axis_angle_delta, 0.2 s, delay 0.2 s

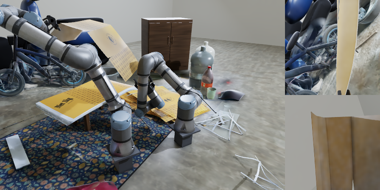R 422 -94 412, 39 47 79, 51 60 -62, 87. L 544 494 729, 87 -26 -41, -49 -46 -74, 3. Camera -921 611 922, 80 -44 -41, -49 -87 0

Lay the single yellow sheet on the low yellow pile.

right position: -0.3 0.5 5.1; rotation: 0.66 -0.48 -0.58 4.8; gripper: 5.1
left position: -0.1 -0.1 0.1; rotation: 0.29 -0.04 0.96 0.2; gripper: 0.0
